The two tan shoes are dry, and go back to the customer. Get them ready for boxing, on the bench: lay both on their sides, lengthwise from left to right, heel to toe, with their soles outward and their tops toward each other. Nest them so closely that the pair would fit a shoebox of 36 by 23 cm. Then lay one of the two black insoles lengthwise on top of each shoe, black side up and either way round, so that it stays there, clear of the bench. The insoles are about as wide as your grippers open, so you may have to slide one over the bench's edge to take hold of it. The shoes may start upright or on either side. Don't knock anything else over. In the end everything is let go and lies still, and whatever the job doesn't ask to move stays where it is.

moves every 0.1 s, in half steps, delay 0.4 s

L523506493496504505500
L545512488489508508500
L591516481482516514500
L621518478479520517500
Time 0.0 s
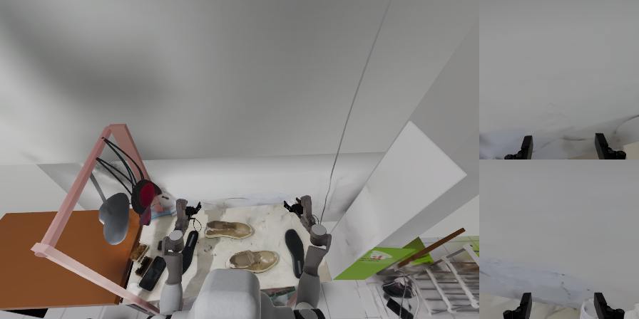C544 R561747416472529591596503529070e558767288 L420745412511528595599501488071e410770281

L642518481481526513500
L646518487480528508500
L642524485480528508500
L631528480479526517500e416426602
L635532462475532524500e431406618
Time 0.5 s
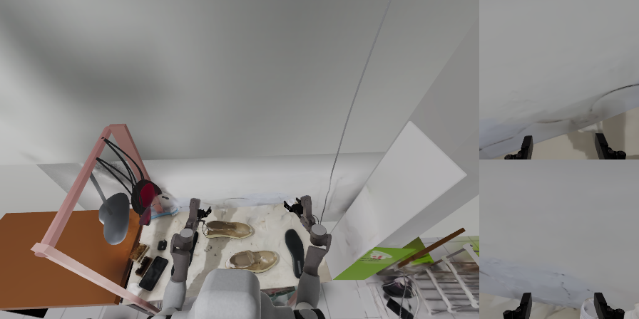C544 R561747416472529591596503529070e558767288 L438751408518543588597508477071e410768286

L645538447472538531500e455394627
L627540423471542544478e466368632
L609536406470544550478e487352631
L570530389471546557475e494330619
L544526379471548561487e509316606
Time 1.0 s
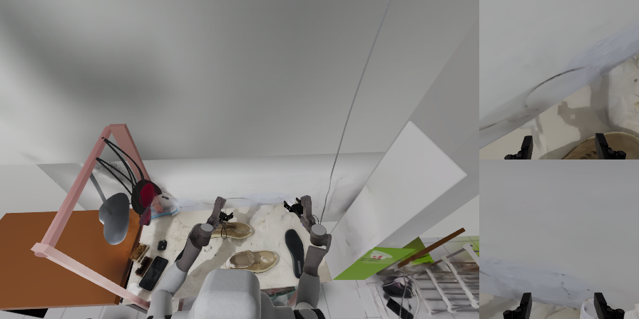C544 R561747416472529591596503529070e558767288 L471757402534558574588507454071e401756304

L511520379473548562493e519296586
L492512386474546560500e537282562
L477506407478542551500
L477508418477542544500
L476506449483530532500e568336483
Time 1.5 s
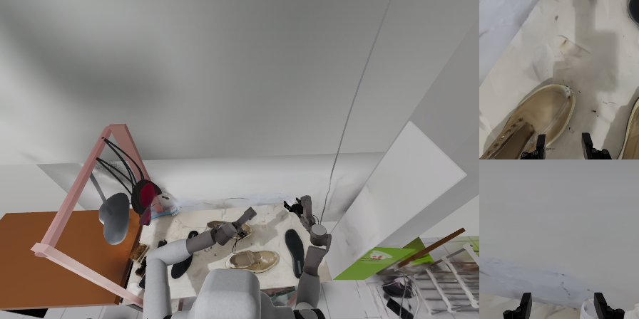C544 R561747416472529591596503529070e558767288 L492766375529587540560516421040e400724328

L479504470489520523500e559386479
L486500496497508512500
L494498504
hold
hold
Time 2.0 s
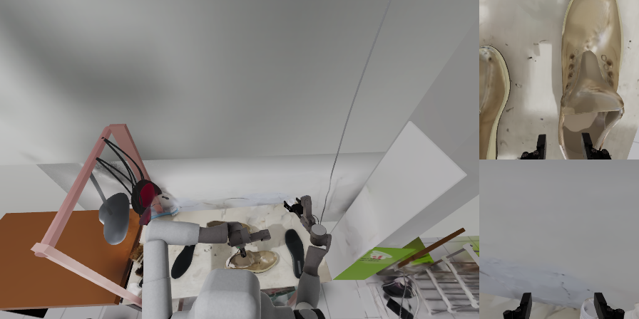C544 R561747416472529591596503529070e558767288 L490770352505599511524510403040e411680334

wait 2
L496512505
L492526507
L495544506e513502502
L498552504e524494500
L497546507
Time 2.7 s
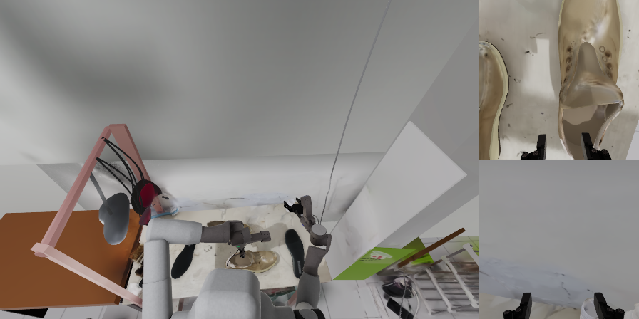C544 R561747416472529591596503529070e558767288 L489769352502599511521510403040e415674333

L499540506
L502528501e522492500
L501518498e522480495
L498506504504502502461
L501506503502502501461
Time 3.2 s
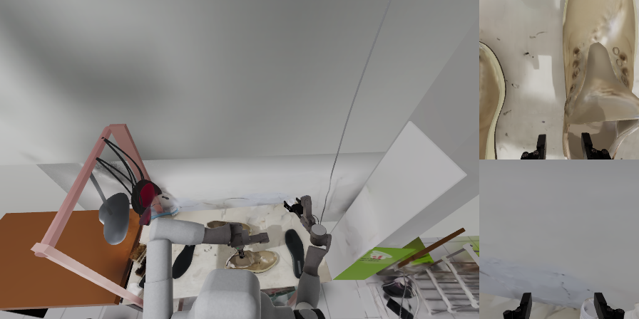C544 R561747416472529591596503529070e558767288 L488779354502599511522511403040e417675334

L502504501500500500473
L502502501500500500493e508492497
L502502501500500500493e508492497
L502502501500500500493
hold
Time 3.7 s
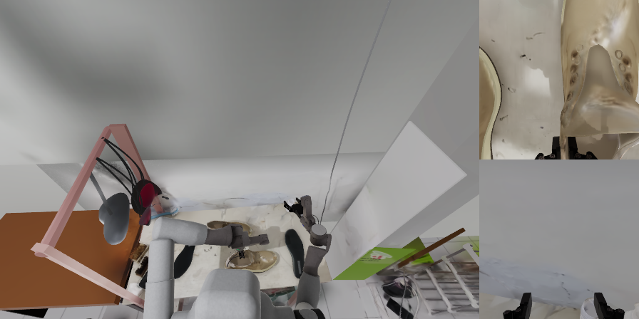C544 R561747416472529591596503529070e558767288 L488782354502599511521510403008e420674333

hold
L520488505506510501493
L536474508513522502493
L559464510523534498493
L571460509530542497493
L572464501533544496493e535474486
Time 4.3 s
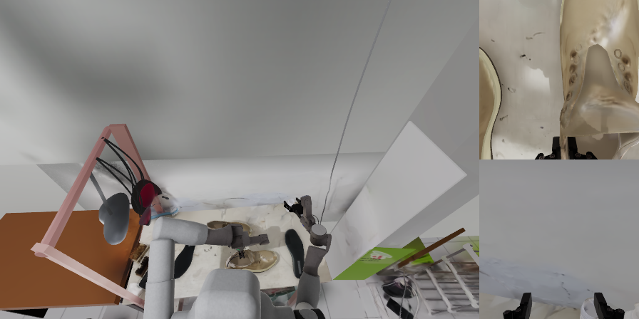C544 R561747416472529591596503529070e558767288 L488782354501599511520511403008e422672333

L567470499532544493493e527478489
L560474500531544490493
L555478497532544489493
L547484498530544488493
L543490498528544487493e477522511
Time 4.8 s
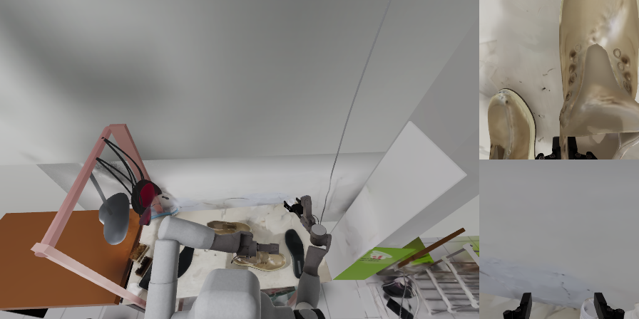C544 R561747416472529591596503529070e558767288 L501775357509594532489533406008e428669331

L537492502526542482493e463534518
L534500498522540477493
L528504502522540477493
L523504508522540477493
L518508513518540475493e448548515
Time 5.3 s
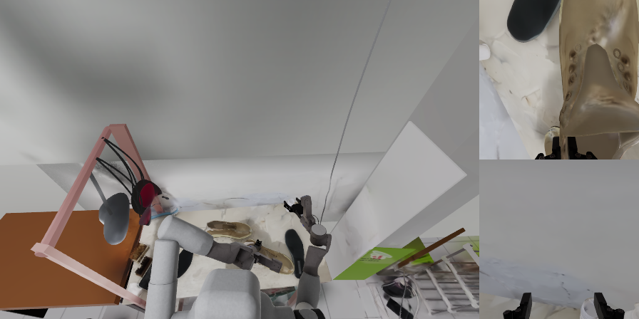C544 R561747416472529591596503529070e558767288 L515770358536580549461560430008e427668331

L518510518516540475493e438566519
L514514527512536470493
L515514529513538468493
L512520535511538468493e465590512
L511524538509536467493e468614511
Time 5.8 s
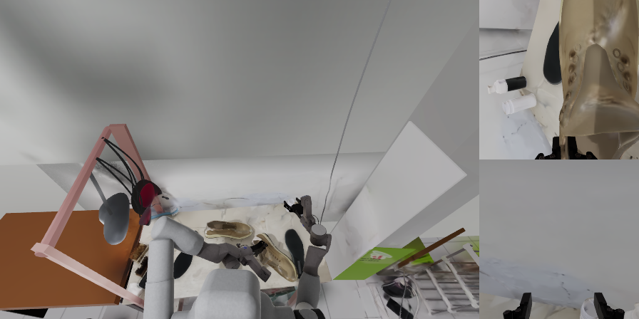C544 R561747416472529591596503529070e558767288 L523769358570559542455581462008e419676334

L504530542505528462504
L504530537505524462500
L492536523502514472514e498610490
L480534510500506478507e480600482
L471526506497498479513
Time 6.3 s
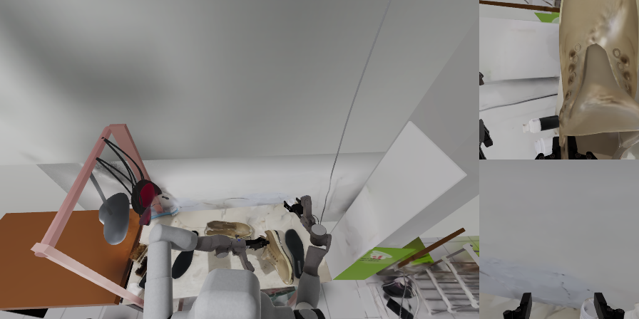C544 R561747416472529591596503529070e558767288 L527773364594532516471594485008e410696337

L468528502498496481507
L471526500500498482512
L472528498501498485508e488562474
L481522498500498491507e486550478
L488512503497496492500
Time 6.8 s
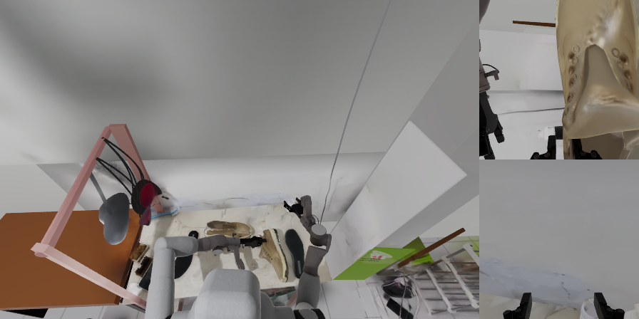C544 R561747416472529591596503529070e558767288 L523780367599509507492599489020e409718334

L495502502
hold
hold
hold
L493500497
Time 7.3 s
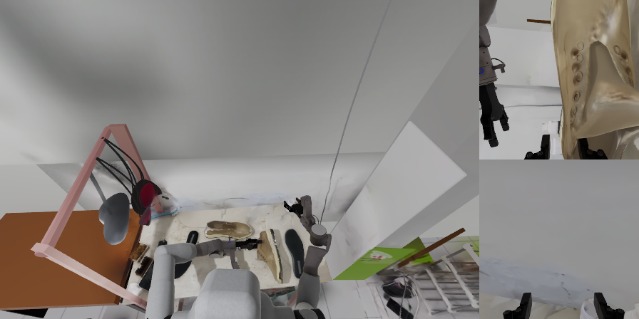C544 R561747416472529591596503529070e558767288 L518785367600500508501599490031e407728331

L482500496
L462500495500500500510
L447498495500500500510
L435478498498500504508e436476485
L428460499498500508500e420458482
L423446517497502530500
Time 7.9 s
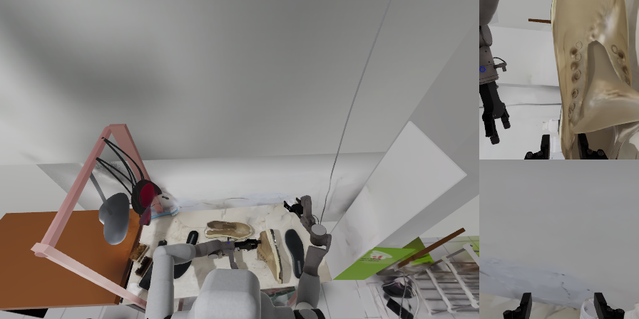C544 R561747416472529591596503529070e558767288 L515785367600499508502599490033e405728330

L422448525495504553500
R480506495496496494500 L421440536493506561500
R459512489493492486500 L423444537492508563500e458382480
R417520478486478473500 L417446545492510563500e480398482
R387530468479470466500 L412440551493508561500
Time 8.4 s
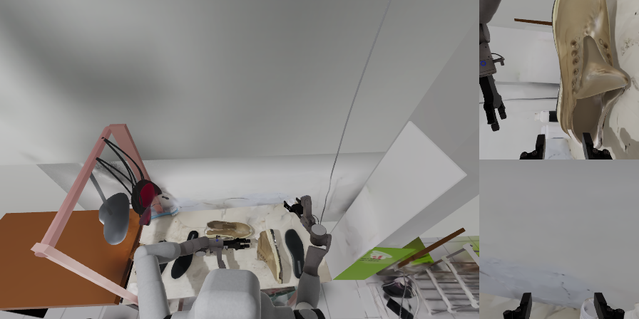C544 R561747416472529591596503529070e558767288 L498780367598516507485598486042e390716327

R373530464480462464500 L400438561498508561500
R371528463483458465500 L392444560500508562500
R375528465485458466500 L383446564501504558509e525446499
R374526467484460468500 L381446561505502555509e519466498
R373524473486462469494 L388442560507500545521
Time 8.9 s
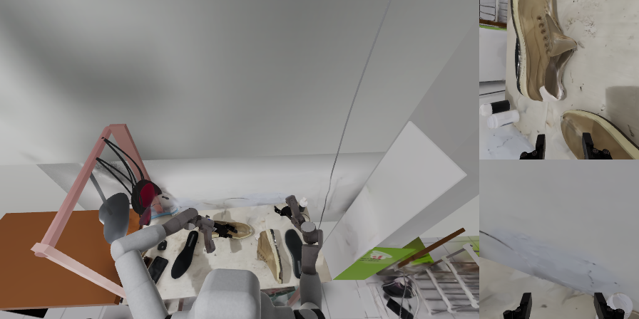C544 R543752411465545582589490544070e564765289 L476769376574567495434572480042e383688324

R373524478490464471494 L387444557510500545517
R370522480490468469475 L379448555510500545515e513482500
R368522484490470469479 L378448553511500543507e508492502
R364516489490470469481 L387448552513500537500
R367518492491474467492 L384450549514500540500
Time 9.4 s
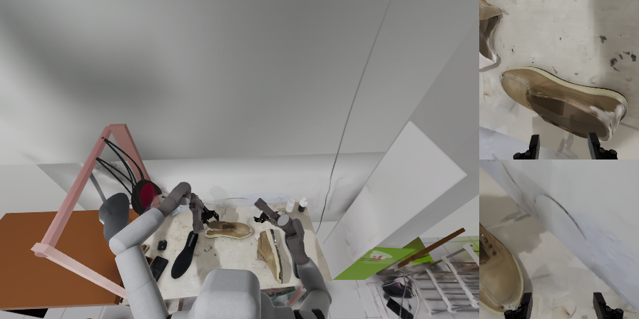C544 R511760402455567559563477574067e572756302 L447757389534594494407533483060e390674324

R367516495492474465500 L380448547516498541500
R367518497490474464500 L381448545517498539500
R382516502491476467500 L394454541515500538500
R393516502490478469500 L409460534513500537500
R429512504493484477500e414422532 L441472523508500526500
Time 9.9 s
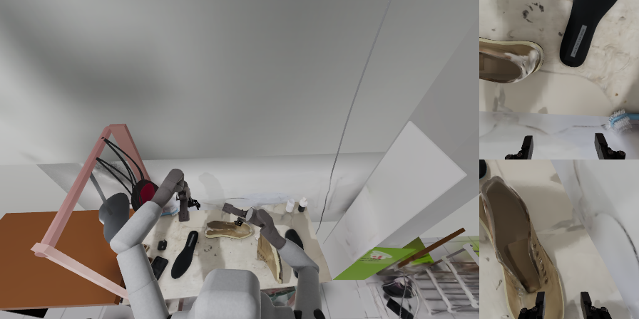C544 R479768398464584541536472589040e559742324 L416746401497600504401497485070e393669324

R456504504496488485500e446436521 L463482513505498518500
R490498513502496492500 L483492508502500510500
R495498506 L495498502
hold
hold
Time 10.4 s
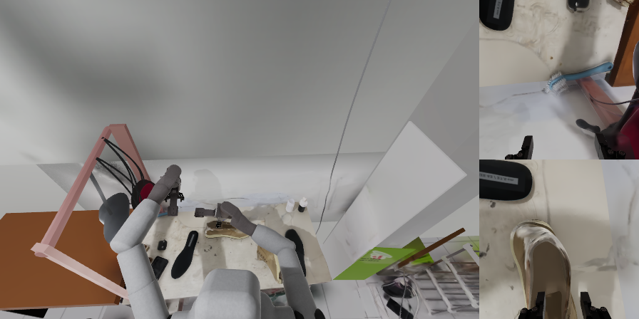C544 R454773397479594527512475596039e535725337 L393736409468594514406471482070e395667324

hold
R498516504
R499532506500498500500
R497542507
R493542510e488504497
R491538509e486500498
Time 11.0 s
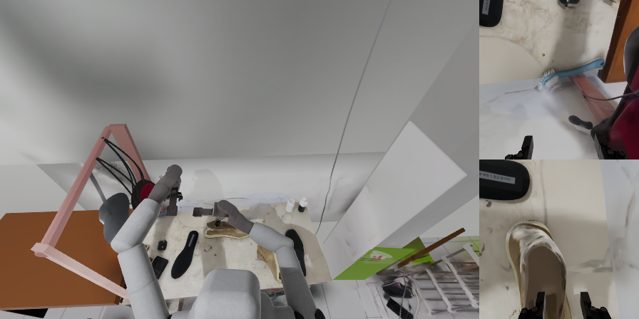C544 R453773398481594528510474596039e533721338 L392736410466593515407468482070e395667324

R497532512
R496522505
R496514498
R497506501498500499461
R499504502500500500461
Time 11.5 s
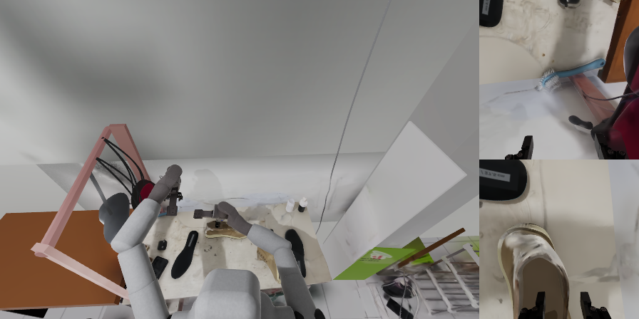C544 R451782401480594528509474596039e531724337 L392736410466593515407468482070e395667324

R499502502500500500474
R499502497500500500491
R499502497500500500491
R499502497500500500491
hold
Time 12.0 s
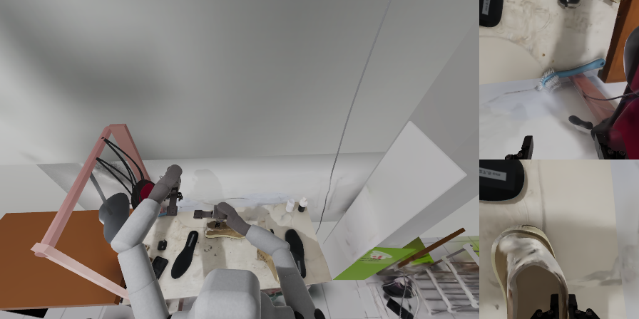C544 R451785401481594528509474596010e529725337 L392736410466593515407468482070e395667324

Re503492504
R510478507513496502491
R519454516525494499491
R531446524542494500491e564528495
R535452519553494501491e574546484
R538472505552494502491
R540482499550492502491
R546492497552494502491
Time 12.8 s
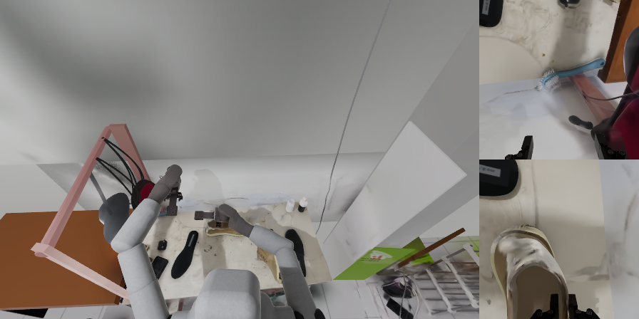C544 R453780403480590539507462592010e535726337 L392736410466593515407468482070e395667324

R549502494552494502491
R546516486549494503491
R547524485549496503491e553584406
R543534480547498504491e538580401
R538544476540498504491
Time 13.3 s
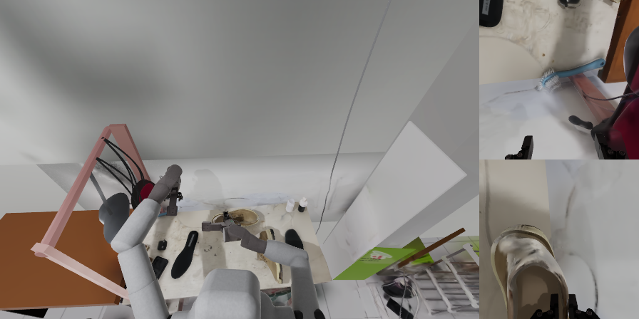C544 R463773406476561575504423564010e553739328 L392736410466593515407468482070e395667324

R525542470524500500514
R519530469511502501505
R510522469502502501512
R508522469500500500506
R506522469501500498511
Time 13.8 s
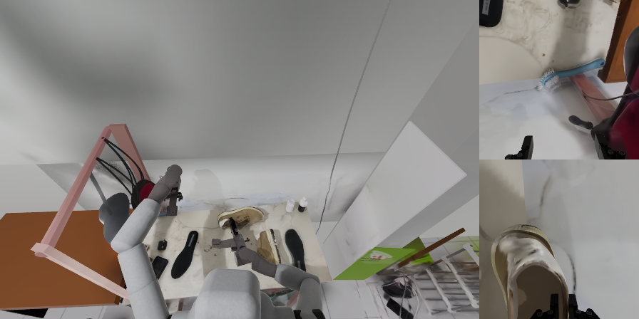C544 R472778402471526592505404528010e564755309 L392736410466593515407468482070e395667324

R505520471501500498507e504516469
R505514480500500500507e500514471
R504510486
R503502495
hold
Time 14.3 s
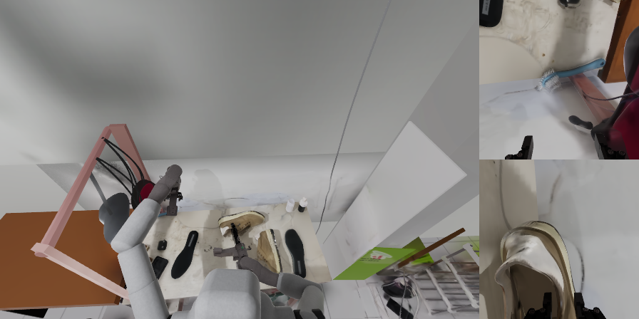C544 R474784395472522593505403525026e566759302 L392736410466593515407468482070e395667324

R501496503
R501496503
R501496503
hold
R503496493
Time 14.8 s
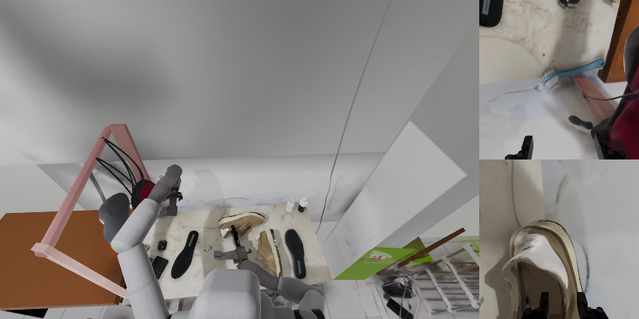C544 R475786392472523593505403525031e566761298 L392736410466593515407468482070e395667324

R504496482
R507496461498500499510
R509496444498500499510
R513478435497498496507e531498473
R516462433494496493500e538488480
R528462449482488478500
R538472463470478461500
R551462486470468455500
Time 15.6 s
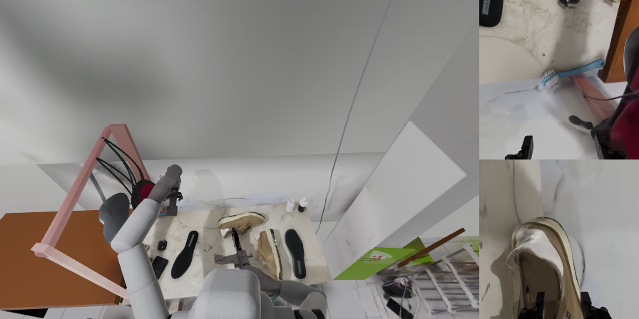C544 R476783385472523593504403525040e570759297 L392736410466593515407468482070e395667324

R555462495470464457500e577398539
R569466499471462459500e572408507
R572470497469460463500
R579474493471456464500
R580472489473454467500
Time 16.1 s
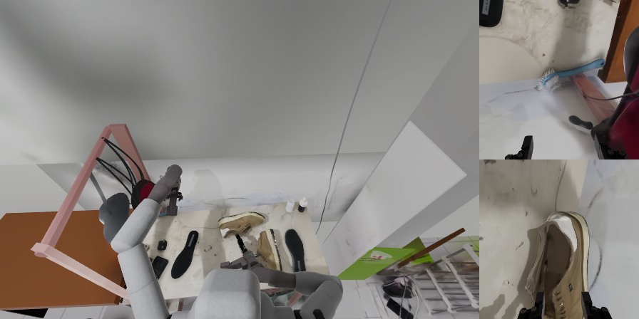C544 R485778373466553578472415545041e585744305 L392736410466593515407468482070e395667324

R588478478473454467509
R589478467475454468509
R589480447476452467525
R589482434478450467520
R587486415478450467514
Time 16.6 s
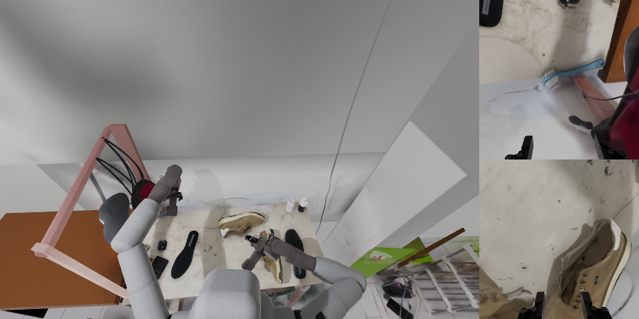C544 R501775366463583541428446544043e599724305 L392736410466593515407468482070e395667324

R586490403479450466500e522388491
R579494403479450466500
R578494400477448465500e497368501
R564496422480456473500e490398506
R547498447485466480500e487428509
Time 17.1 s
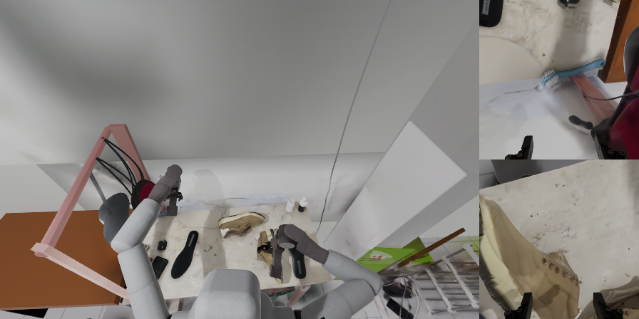C544 R522772347478598505403478513069e604710302 L392736410466593515407468482070e395667324

R524498482494486490500
R506500496
hold
hold
hold
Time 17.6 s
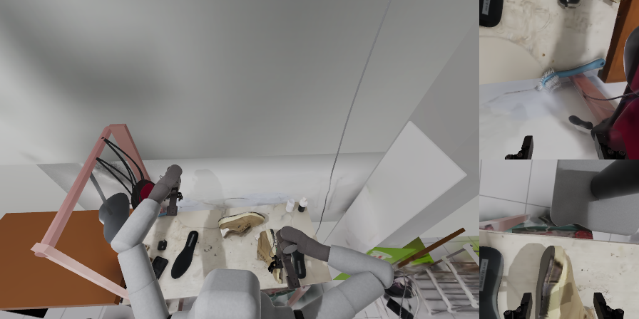C544 R535772329500599486402497482069e604689303 L392736410466593515407468482070e395667324

R505512504500498500500
R508524511
R506548505
R501564498e488500521
R500564491e486498524
R504554495
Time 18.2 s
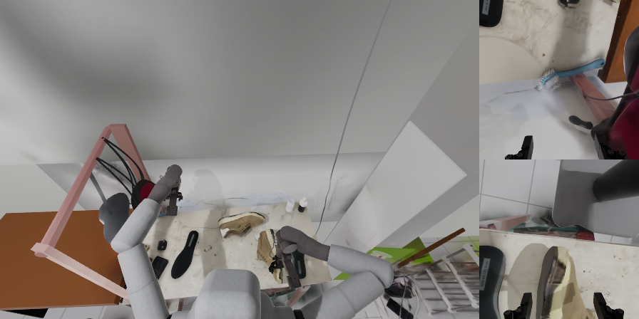C544 R536773330501599486402498480069e603688303 L392736410466593515407468482070e395667324

R502536496
R501524494
R499514497500500500460
R501508498500500500460
R500504500500500500460
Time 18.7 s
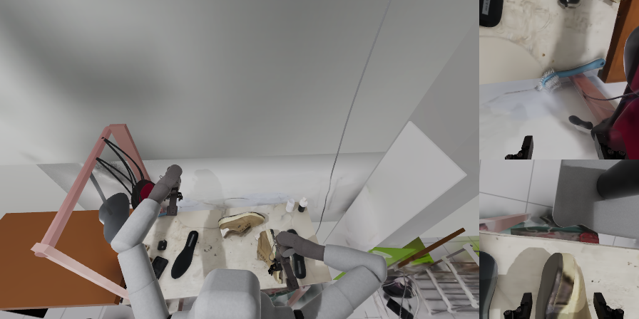C544 R536786330500599486402498480069e602690307 L392736410466593515407468482070e395667324

R504504502501500498460
R504504502501500498460
R504502502501500498460
R504502502
R504502502
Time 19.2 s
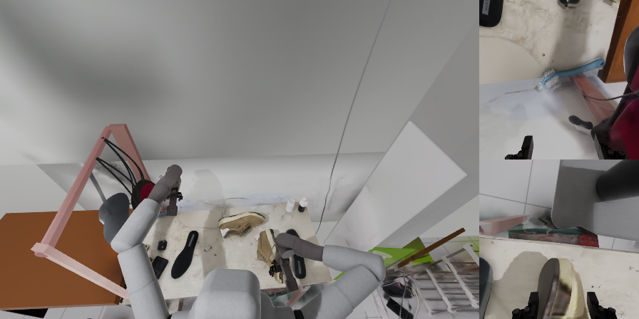C544 R536789330500599485402497480055e601691308 L392736410466593515407468482070e395667324

R504502502
R504502502
R504496502
R504488502
R479482501501516498490
R454482503500534500490
R435486507501544498490
R427490510501550498490
R422496511501552498490
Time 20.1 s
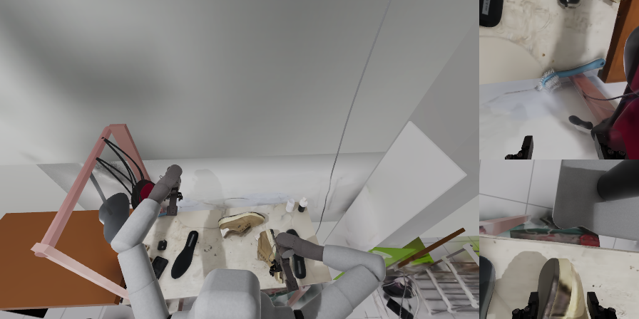C544 R535787330500599485402498483055e601690309 L392736410466593515407468482070e395667324

R420500515500552500490e448484553
R417500521500552500490e441486554
R420500524501552498490
R417500531501552498490
R415502535500552500490
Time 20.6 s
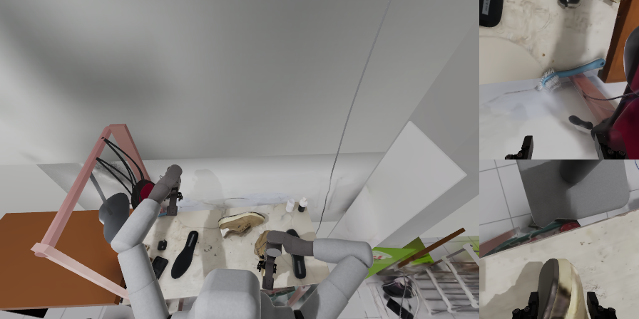C544 R518785332494599486404497527054e593688318 L392736410466593515407468482070e395667324

R417502545500552500490
R419500550497552501490
R423500561499552502490
R428500568500552500490
R439500573500548500490
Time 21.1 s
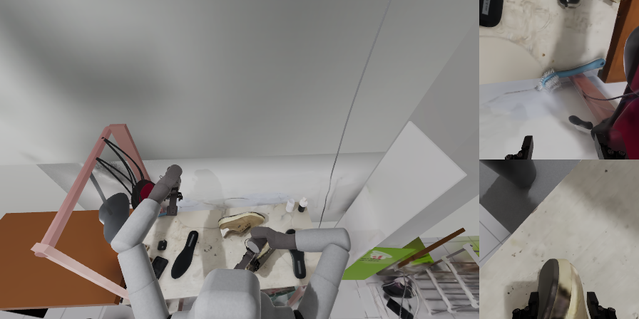C544 R497785340489599492428498570054e578688330 L392736410466593515407468482070e395667324

R447500579499544502490e451540519
R464504567499528502490e465532514
R476506551499516502490
R486508540500506500490
R491508538
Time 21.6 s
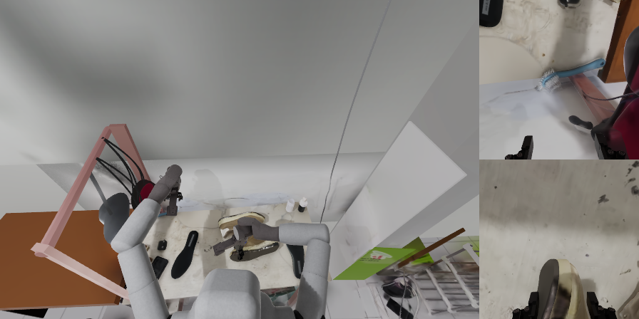C544 R481785357486599497467498594054e565695338 L392736410466593515407468482070e395667324

R495512529
R498516523
R499510515
R500504509
R502502505
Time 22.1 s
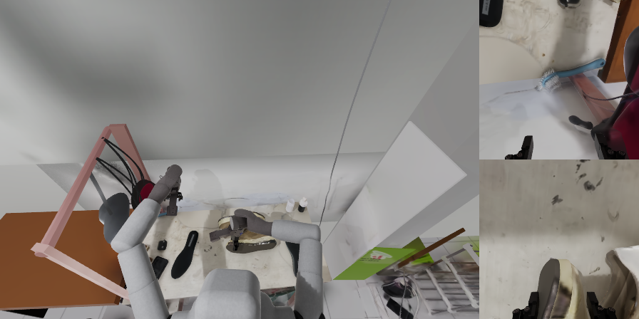C544 R477787368486599498477499597054e558699340 L392736410466593515407468482070e395667324

R502502505
R502502505
R502500505
R502500505
R502500505
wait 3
R499500502502500501517
